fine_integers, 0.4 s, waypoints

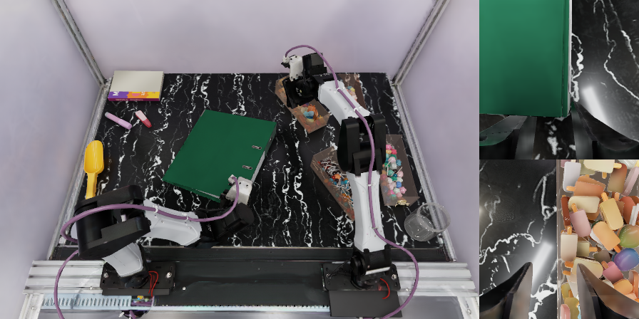R 587 -157 65, 57 33 -75, 50 -87 -1, 33. L 200 35 24, 78 -27 -57, -37 -93 -5, 29. Camera -176 9 949, 51 2 -86, 1 -100 -2
58688,-15701,6528,-26834,-7182,-10047,3312,20007,3499,2423,26202,-5327,13896,2852

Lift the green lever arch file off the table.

58622,-15886,5361,-26897,-7172,-10024,3197,20606,2093,3083,25820,-5412,13800,2850
